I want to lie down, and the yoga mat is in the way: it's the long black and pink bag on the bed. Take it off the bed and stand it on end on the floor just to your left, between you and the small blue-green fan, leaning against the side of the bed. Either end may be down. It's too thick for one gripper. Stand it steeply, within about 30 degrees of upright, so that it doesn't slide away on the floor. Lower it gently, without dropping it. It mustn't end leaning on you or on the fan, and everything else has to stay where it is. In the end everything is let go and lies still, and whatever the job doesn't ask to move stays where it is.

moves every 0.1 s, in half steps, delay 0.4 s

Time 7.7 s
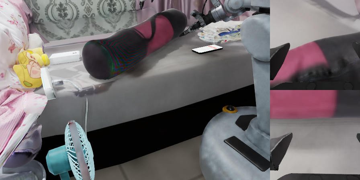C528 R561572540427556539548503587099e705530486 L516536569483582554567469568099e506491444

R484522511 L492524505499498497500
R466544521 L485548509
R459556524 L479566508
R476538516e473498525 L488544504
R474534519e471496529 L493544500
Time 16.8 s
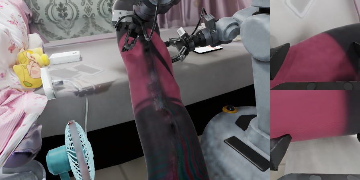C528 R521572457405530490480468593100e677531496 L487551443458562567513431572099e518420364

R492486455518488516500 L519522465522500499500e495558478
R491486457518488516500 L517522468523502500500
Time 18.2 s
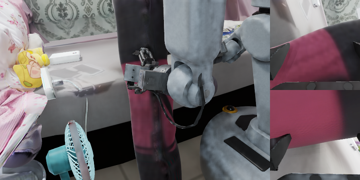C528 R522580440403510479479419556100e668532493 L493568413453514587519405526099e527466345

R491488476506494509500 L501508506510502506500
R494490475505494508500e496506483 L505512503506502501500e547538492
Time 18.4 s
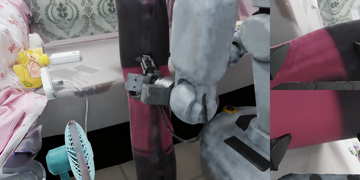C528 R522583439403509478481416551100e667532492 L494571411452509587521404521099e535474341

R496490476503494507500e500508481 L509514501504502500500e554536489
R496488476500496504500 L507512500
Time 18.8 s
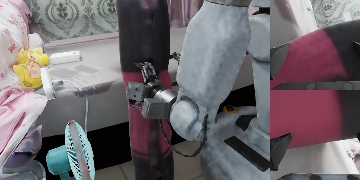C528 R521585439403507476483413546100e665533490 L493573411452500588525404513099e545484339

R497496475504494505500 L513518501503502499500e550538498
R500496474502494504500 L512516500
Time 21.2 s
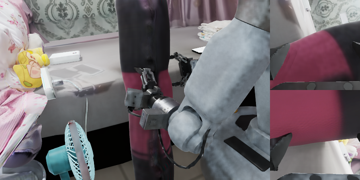C528 R524584440404504474484411543100e669533490 L492574406453496588525404510098e560492337

R553412528 L513436414
R528438515 L510460450
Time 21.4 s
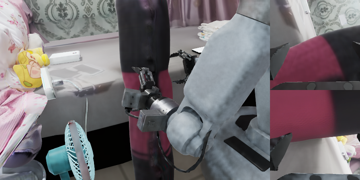C528 R530581442404505473483411542100e676532493 L491570400453496588526404510098e561489335

R505470503 L501488487e511496497
R498492499 L498496503e509508501
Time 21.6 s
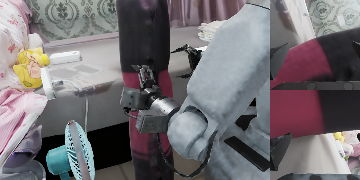C528 R536575445404505473483411542100e684530497 L491565392453497588525404510098e564485333

hold
hold
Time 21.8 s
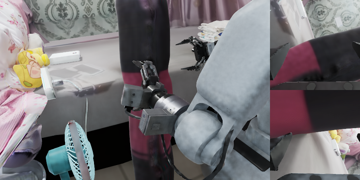C528 R539570447404505473484411542100e688529499 L493561387453497588526404510098e567482332

hold
hold
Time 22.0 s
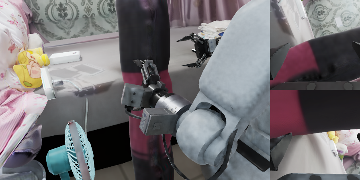C528 R540568447404504473484411543100e689528500 L493560386453497588525404510098e568481331

hold
hold
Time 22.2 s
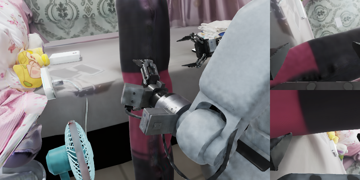C528 R540567447404504473484411543100e689528500 L493560386453497588526404510098e568481331

hold
hold
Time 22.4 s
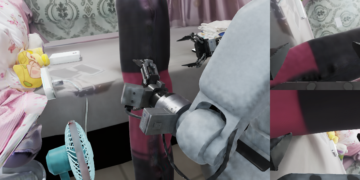C528 R540567447404504473484411543100e689528500 L493560386453497588525404510098e568481331

hold
hold
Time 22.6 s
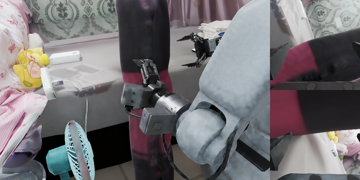C528 R540567447404504473484411543100e689528500 L493560386453497588525404510098e568481331

hold
hold
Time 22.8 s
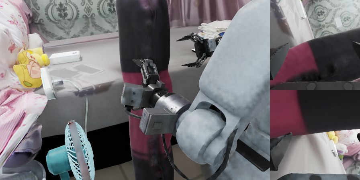C528 R540567447404504473484411543100e689528500 L493560386453497588525404510098e568481331

hold
hold
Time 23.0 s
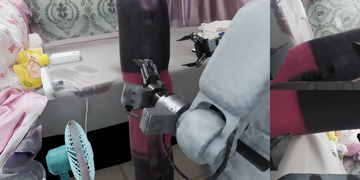C528 R540567447404504473484411543100e689528500 L493560386453497588525404510098e568481331

hold
hold
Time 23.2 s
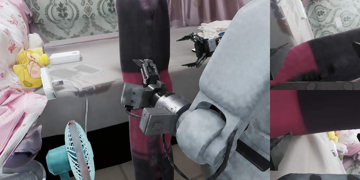C528 R540567447404504473484411543100e689528500 L493560386453497588525404510098e568481331

done
